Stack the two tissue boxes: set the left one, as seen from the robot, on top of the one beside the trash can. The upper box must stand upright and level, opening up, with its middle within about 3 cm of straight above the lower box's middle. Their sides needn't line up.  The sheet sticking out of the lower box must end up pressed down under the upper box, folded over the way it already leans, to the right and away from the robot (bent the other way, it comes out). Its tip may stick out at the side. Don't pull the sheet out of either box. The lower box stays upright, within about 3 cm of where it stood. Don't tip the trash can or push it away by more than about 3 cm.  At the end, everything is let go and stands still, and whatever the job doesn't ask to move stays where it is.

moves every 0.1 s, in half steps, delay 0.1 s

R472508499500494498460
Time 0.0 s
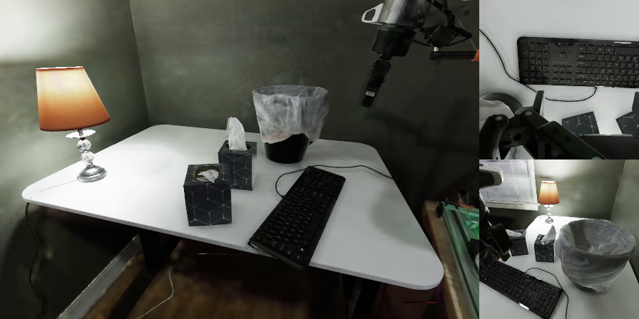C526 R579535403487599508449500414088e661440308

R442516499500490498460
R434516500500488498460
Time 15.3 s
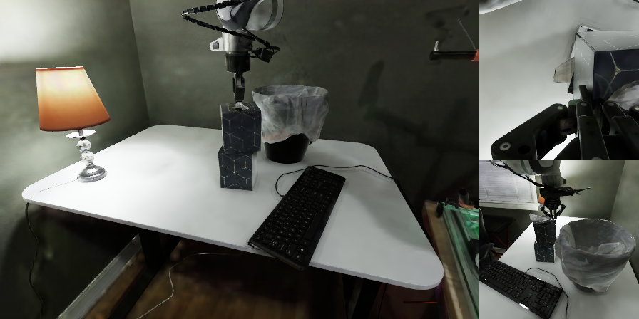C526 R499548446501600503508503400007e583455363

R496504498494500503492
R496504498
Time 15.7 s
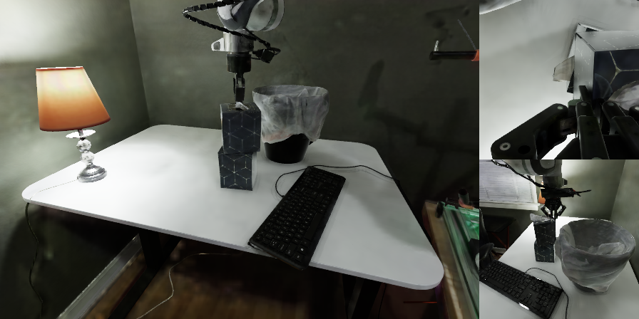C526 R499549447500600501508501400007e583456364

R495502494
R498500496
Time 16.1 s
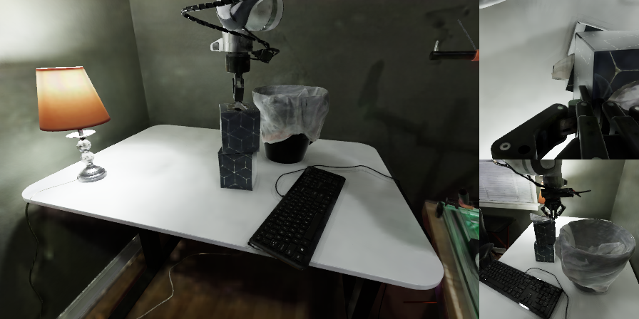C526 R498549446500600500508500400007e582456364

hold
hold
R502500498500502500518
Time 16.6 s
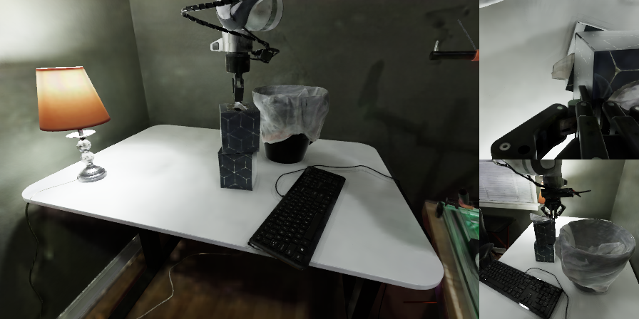C526 R498549446500600500508500400013e582456365

R504492500500502500507
R504468502
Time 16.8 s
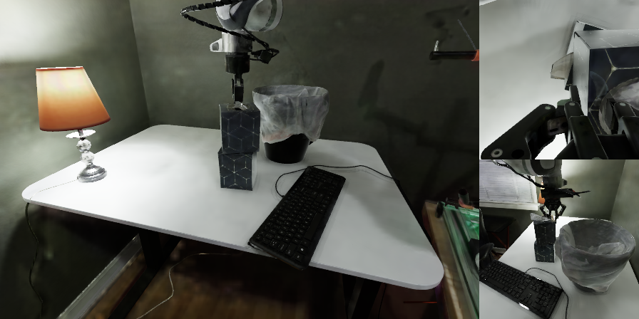C526 R498549446500600500508500400025e582456365

R504446502
R504414502
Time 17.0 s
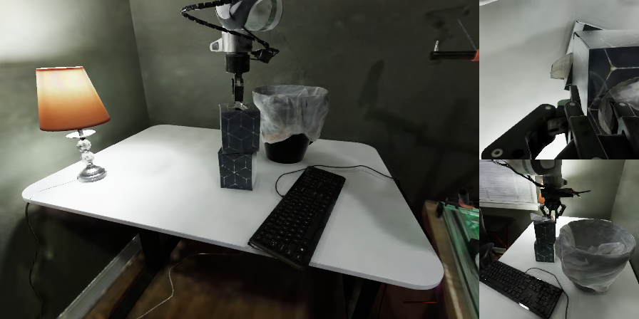C526 R498548446500600499508499400025e582456365

R506392501
R512380495502502500540
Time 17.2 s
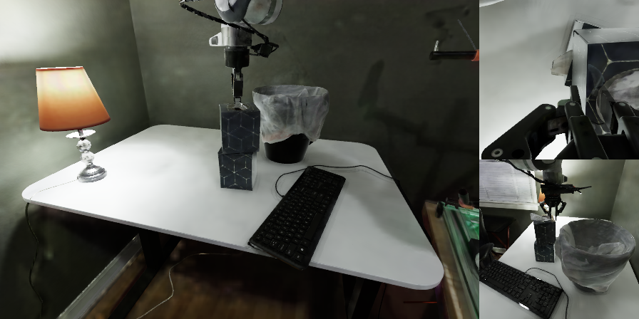C526 R497543446500600499508499400025e583456364

R517380492502502500540
R523400488502502500540
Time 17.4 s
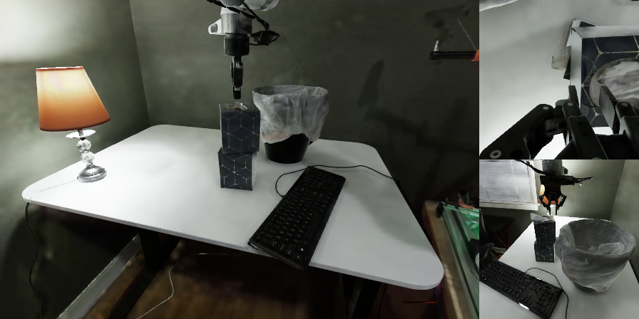C526 R497535446499600499509499400033e584455364

R525418488502502498540
R523450492502502498540
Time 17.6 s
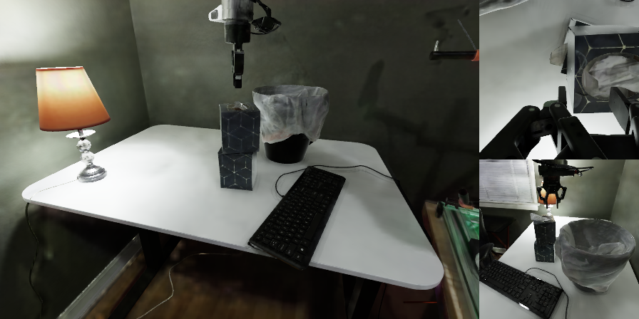C526 R498527445499600499509499400053e585453363

R518472498504504498530
R514488501504504498520
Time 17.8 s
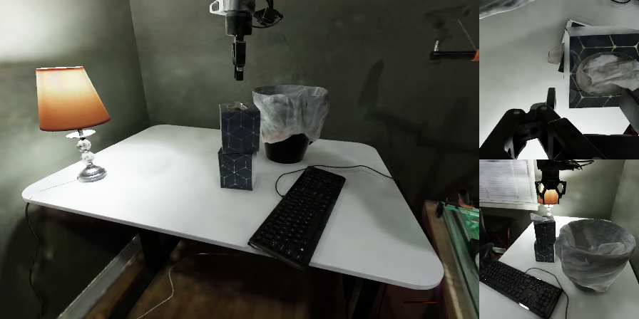C526 R498524444498600498509498400073e586452362

R514494503504504498510
R514496503
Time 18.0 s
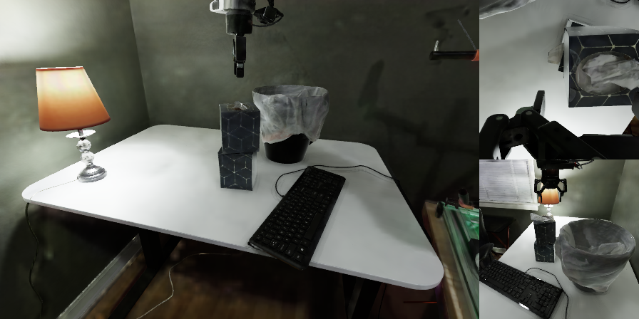C526 R499523444498600498509499400088e587452362

R514494503
R514496503
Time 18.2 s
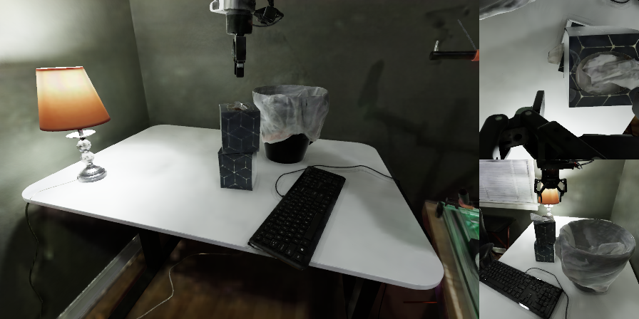C526 R499523444498600498508499400088e587452362

R512496501
R510496499
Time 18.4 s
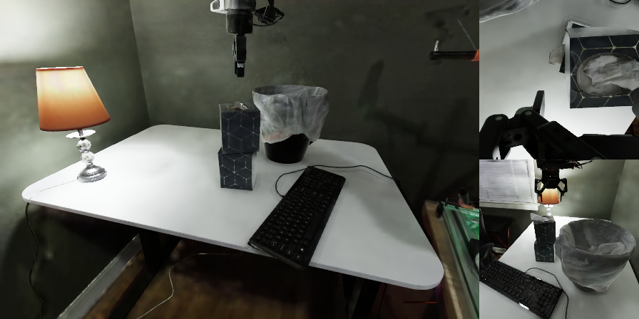C526 R499523444499600499507499400088e587452362

R508498499
hold
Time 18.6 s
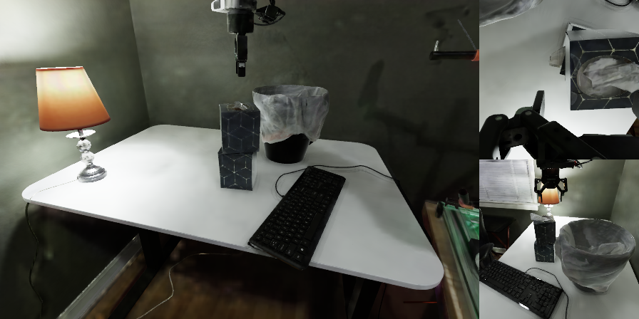C526 R500523444499600499507499400088e587451362

hold
R496502500
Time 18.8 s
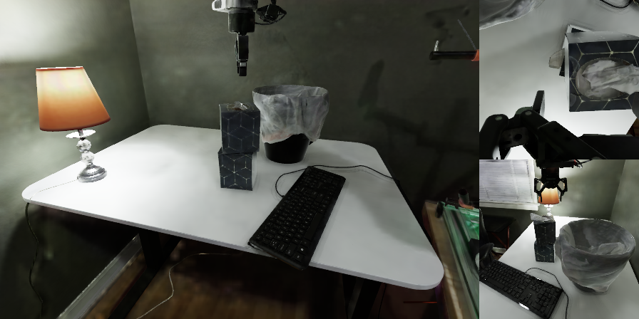C526 R501522444500600499507499400088e588451361

R494502503
R492502503
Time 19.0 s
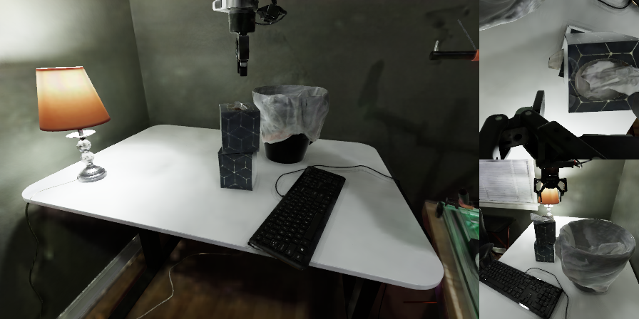C526 R501522444500600499507499400088e588450361

R494500503
R494500503
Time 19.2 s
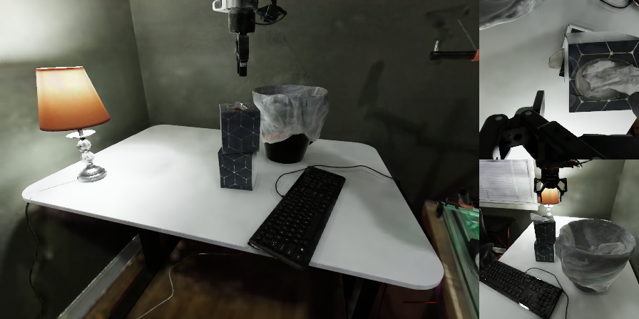C526 R501522444500600500507500400088e588450361

R496500502
hold
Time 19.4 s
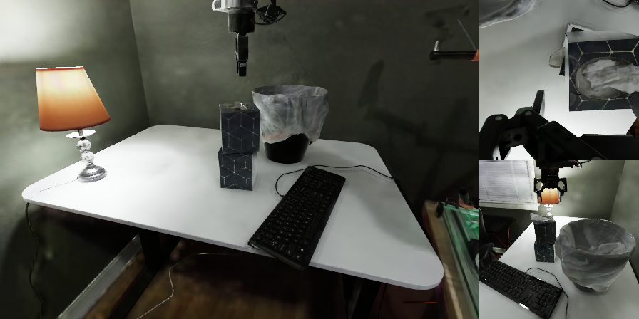C526 R500522444499600500507500400088e588450361

hold
hold
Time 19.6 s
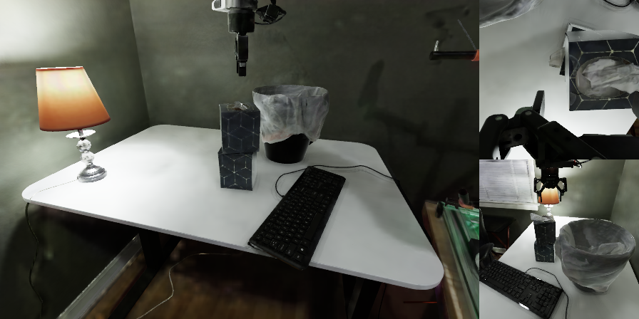C526 R500522444499600500507500400088e588450361

hold
hold
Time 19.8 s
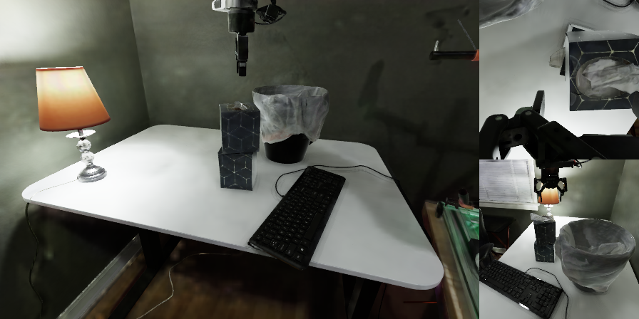C526 R500522444499600500507500400088e588450361

hold
hold
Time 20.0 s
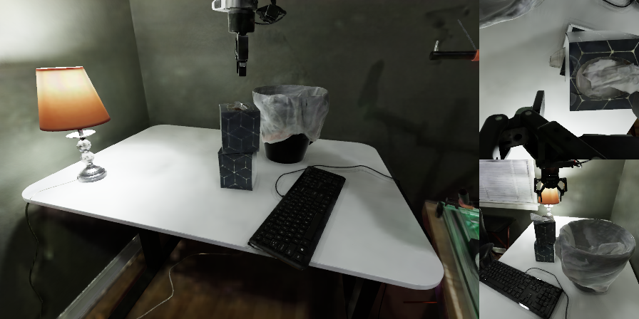C526 R500522444499600500507500400088e588450361

hold
hold
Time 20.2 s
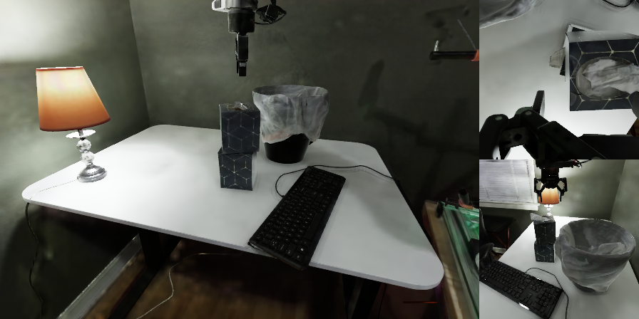C526 R500522444499600500507500400088e588450361

hold
hold
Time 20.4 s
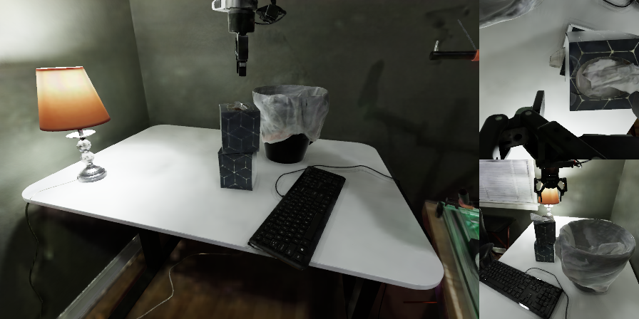C526 R500522444499600500507500400088e588450361

hold
hold
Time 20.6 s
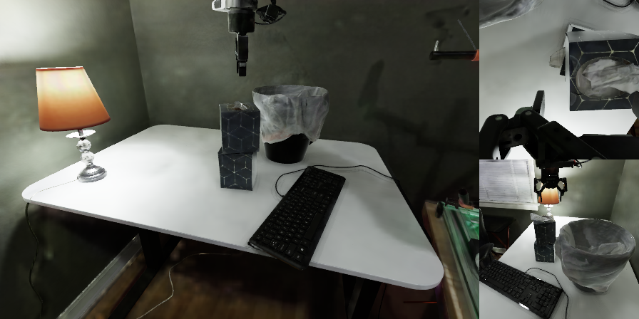C526 R500522444499600500507500400088e588450361

done
